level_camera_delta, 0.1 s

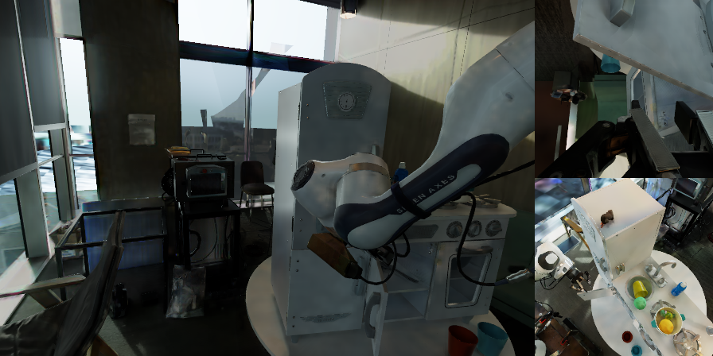R 301 332 632, 68 66 33, -42 -2 91, 38. Camera 282, 1 21 98, 100 -3 0

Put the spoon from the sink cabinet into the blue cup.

R533497510499485498499
